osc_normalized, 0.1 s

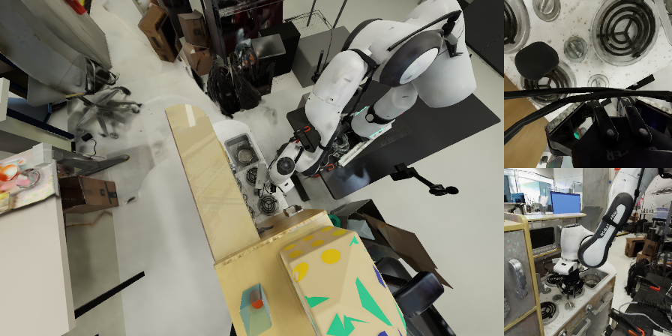R 598 99 135, 3 1 -100, -48 -88 -2, 26. Camera 761 194 986, -9 -26 -96, -93 36 -1

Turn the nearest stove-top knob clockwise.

[0.005, 0.000, -0.031, 0.000, 0.003, 0.020, 0.37]
